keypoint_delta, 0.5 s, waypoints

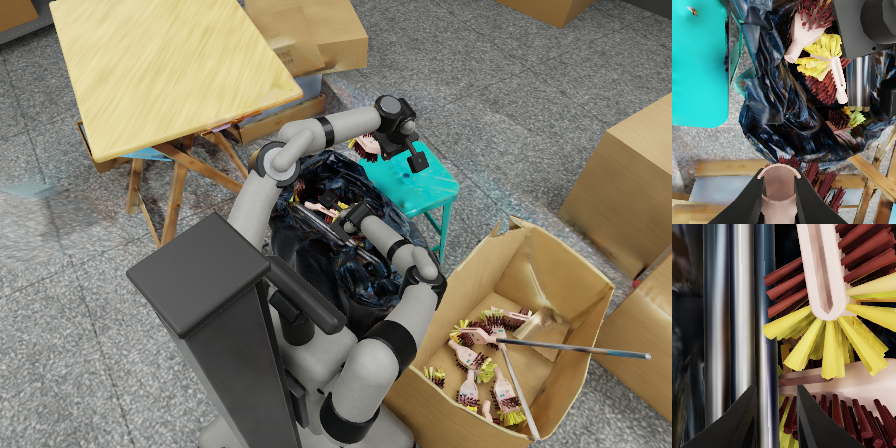R 16 1175 870, -25 87 43, 67 -17 72, 20. L 132 908 908, -19 96 19, -82 -5 -57, 13. Camera 1695, 0 80 60, 100 0 0

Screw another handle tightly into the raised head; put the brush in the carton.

R498506503501499503495500497 L500500500504500502496500497
